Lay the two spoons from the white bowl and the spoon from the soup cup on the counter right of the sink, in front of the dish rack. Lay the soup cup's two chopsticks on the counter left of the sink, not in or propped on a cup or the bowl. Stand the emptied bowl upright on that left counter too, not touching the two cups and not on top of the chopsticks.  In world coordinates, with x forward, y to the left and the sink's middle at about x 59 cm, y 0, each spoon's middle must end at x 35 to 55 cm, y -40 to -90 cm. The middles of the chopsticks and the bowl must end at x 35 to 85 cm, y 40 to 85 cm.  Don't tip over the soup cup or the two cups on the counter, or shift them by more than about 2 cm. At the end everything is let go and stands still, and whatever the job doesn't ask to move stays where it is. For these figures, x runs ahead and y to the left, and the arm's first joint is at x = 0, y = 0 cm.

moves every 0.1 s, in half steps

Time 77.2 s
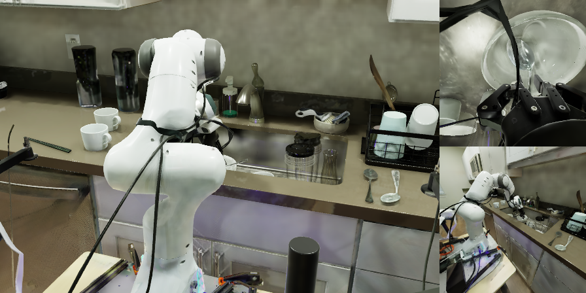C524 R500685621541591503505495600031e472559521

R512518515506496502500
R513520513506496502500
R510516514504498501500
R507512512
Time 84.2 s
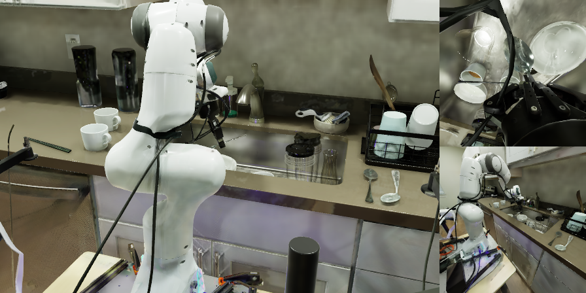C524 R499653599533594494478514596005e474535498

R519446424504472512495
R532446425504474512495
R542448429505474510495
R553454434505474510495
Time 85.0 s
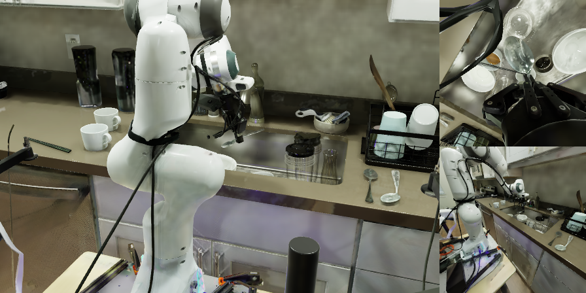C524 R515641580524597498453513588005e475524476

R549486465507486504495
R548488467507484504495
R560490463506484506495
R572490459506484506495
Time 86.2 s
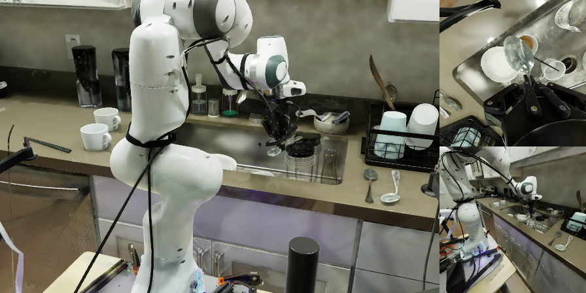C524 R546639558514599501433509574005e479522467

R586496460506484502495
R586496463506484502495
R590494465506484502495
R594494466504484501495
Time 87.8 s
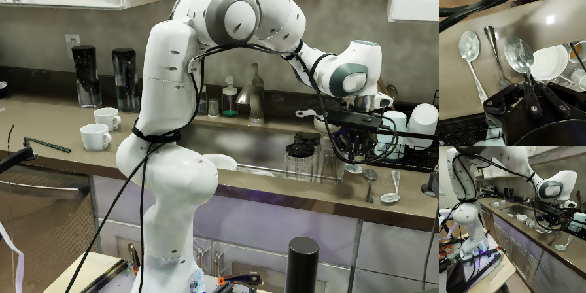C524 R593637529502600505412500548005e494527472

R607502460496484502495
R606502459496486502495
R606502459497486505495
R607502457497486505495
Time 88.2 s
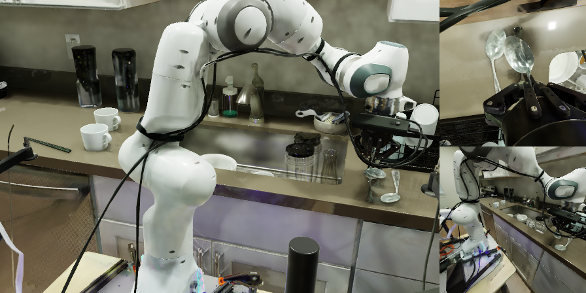C524 R605637522499600504409497541005e501531475

R608504459498484503495
R610504460496484502495
R606510462496486502495
R601512466496486502495
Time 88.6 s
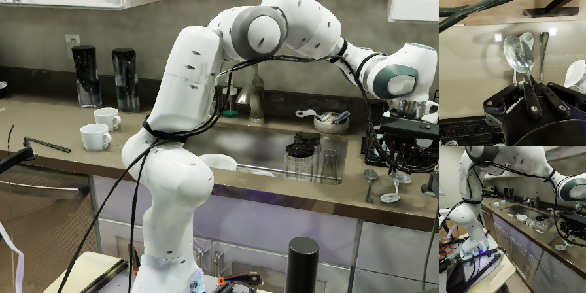C524 R617637514496600503406495533005e510537477

R594522473496490502495
R585528479497494501495
R576532485
R557524494
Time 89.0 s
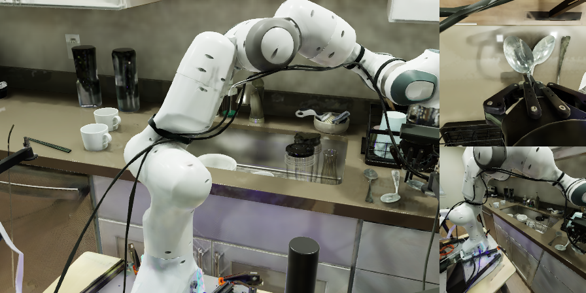C524 R626641510495600502405494530005e517543479

R547522497
R540518500
R539516499
R537516498
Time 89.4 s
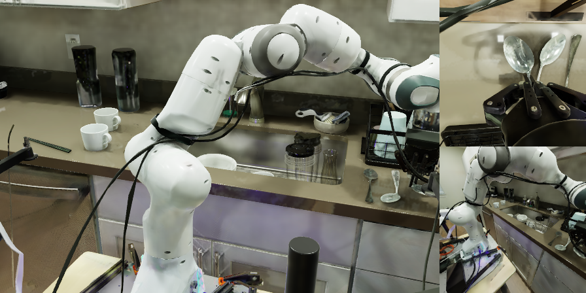C524 R629644510495600502405494529005e520546480

R534516499
R529516500
R526518500
R523520501
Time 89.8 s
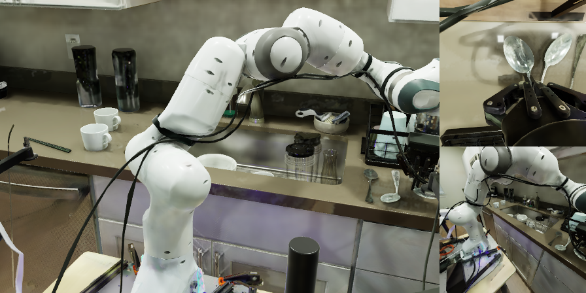C524 R631646509494600502405494529005e522547480

R522514503
R523510501
R523504501
R525502502
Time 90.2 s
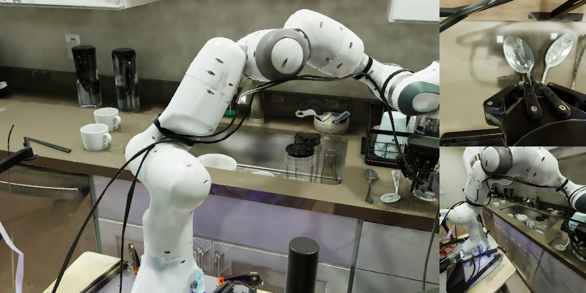C524 R630648509493600502405493529005e522548480

R525502502
R525502502
R522502500
R516504501
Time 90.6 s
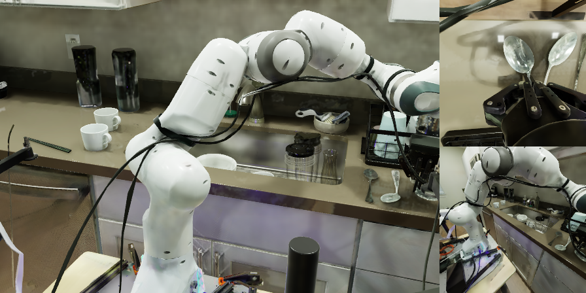C524 R632647509494600502405494530005e523549480

R511504502
R508502503
R503500502
hold
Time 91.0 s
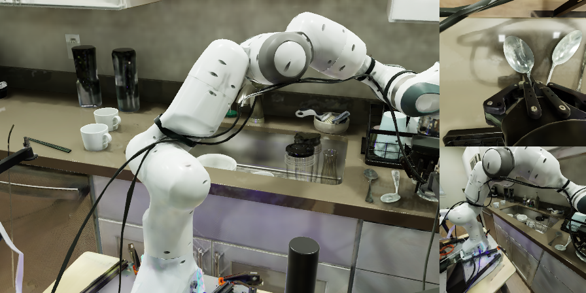C524 R634648510495600502405495529005e524550481

hold
hold
hold
R497498501500502500517
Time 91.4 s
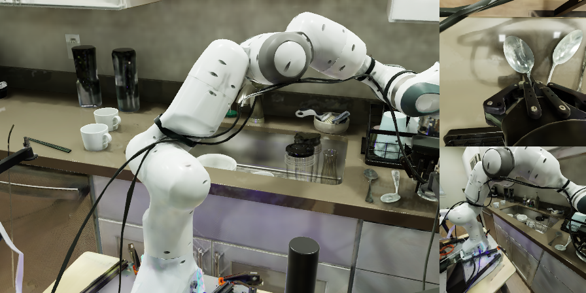C524 R634648510496600502405495529005e524550481

R496498499500502500517
R496498499500502500516
R496498499500502500508
R489462502
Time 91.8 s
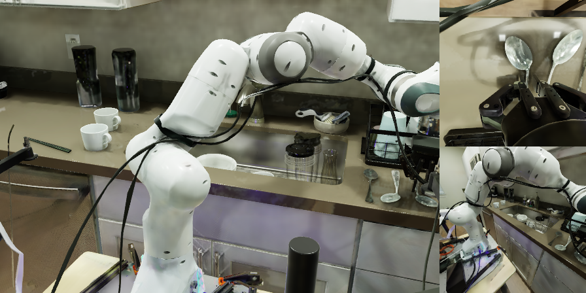C524 R634648510496600502405495530022e524549481

R484428506
R464426515500508500500
R441436524498514503500
R417464529498518506500
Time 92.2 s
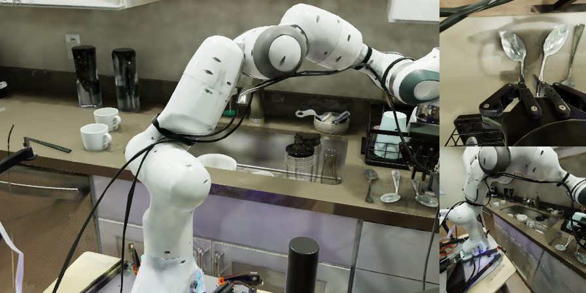C524 R632639514498600505406496534022e520546480

R398488531496520507500
R389500528496522507500
R390502526495522504500
R394500524496522502505
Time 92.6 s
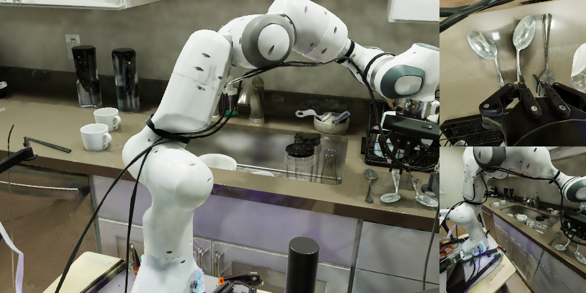C524 R619638522495600506411493544023e513540480

R395500522496522499505
R396498520496522499505
R396500520496522499500
R397500519497524501500
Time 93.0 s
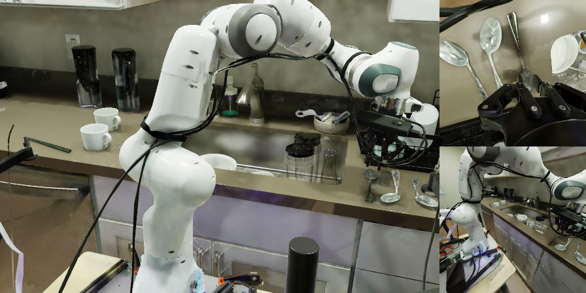C524 R606638529495600507417492554028e505534479

R397500519497524501500
R399500520498524499500
R399500520498522499500
R399500523498522499500
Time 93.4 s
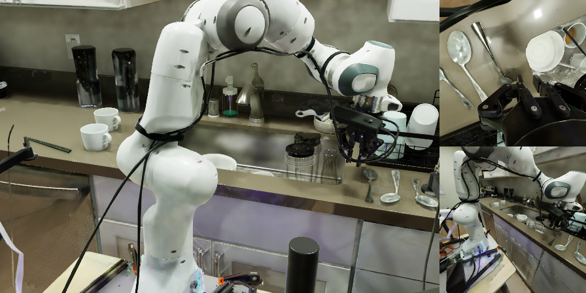C524 R593638535495599509424490565028e498530476

R399500523497522501500
R400500525497522501505
R403502525497522498505
R403502525497522498505
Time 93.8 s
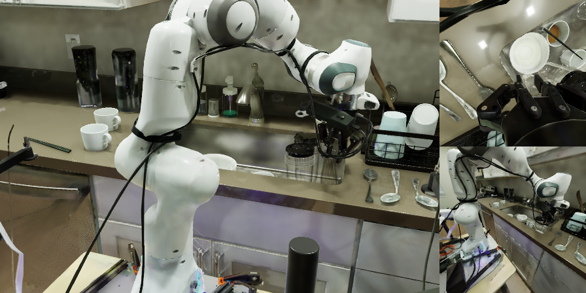C524 R580639542495599510433490573033e492527473

R403502525498522499500
R403502525498522499500
R405502524498522499500
R405502524498522499500
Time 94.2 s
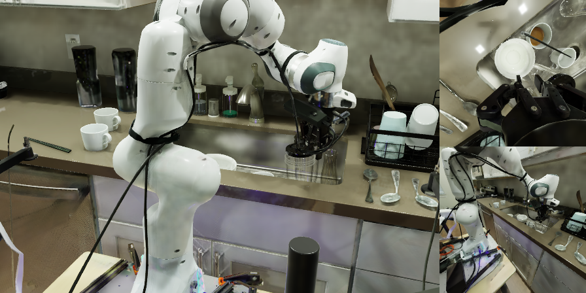C524 R567639549495599511442488581034e487525470

R405502524498522499500
R406502522498522499500
R408502524498522499500
R408502524498522499505
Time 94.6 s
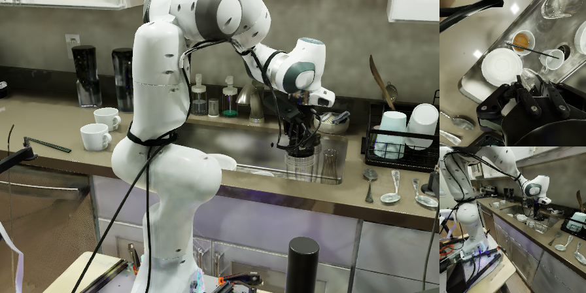C524 R554639555496599512452487587034e483523468

R410504525498522499505
R410504525498522499505
R413504524499522497500
R413504524498522496500
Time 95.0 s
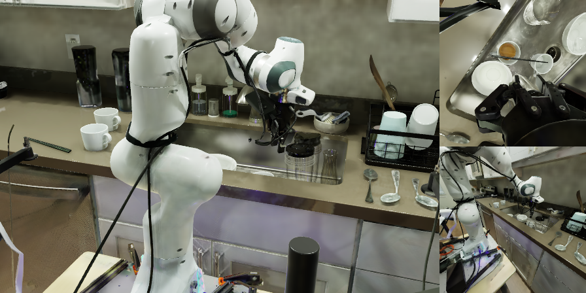C524 R541639562497599513463486592039e479522467

R413504524497522498500
R411504526498522499500
R414506525498522499500
R416508526499522497500
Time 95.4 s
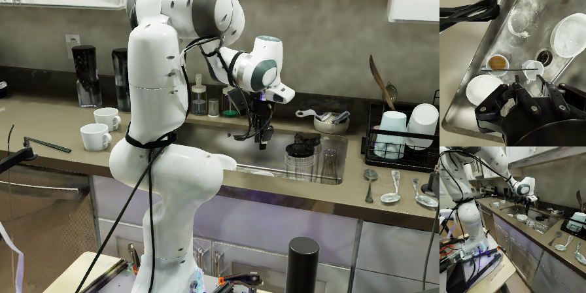C524 R527639569498599514474486596039e477522466

R419510526499522497500
R422516528498522499505
R424518529498522499505
R427526531498522499500
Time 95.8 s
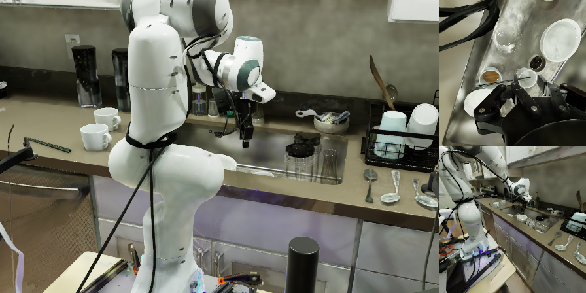C524 R515640575499599516486484598045e475522467

R429532535497522498500
R433542540497524498500
R435548544497524498500
R438554548498522499500
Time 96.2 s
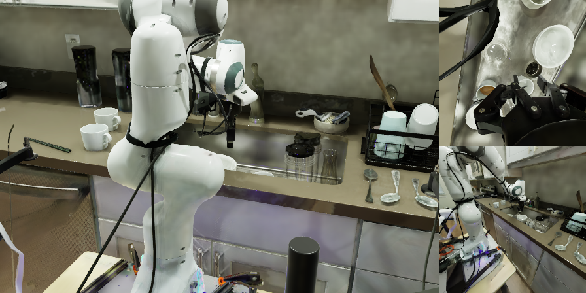C524 R505643581500599516497484599045e474523470

R442556553498522499500
R444556557498522499500
R445558559497522498500
R447556556497522498500
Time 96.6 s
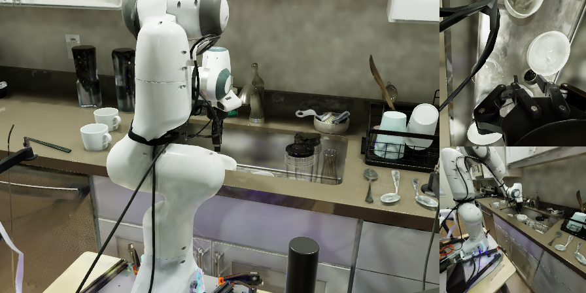C524 R494650589502599517510483598045e474525479

R449556555498522499500
R454554551498522499500
R462552547498522499500
R477540535497516498500
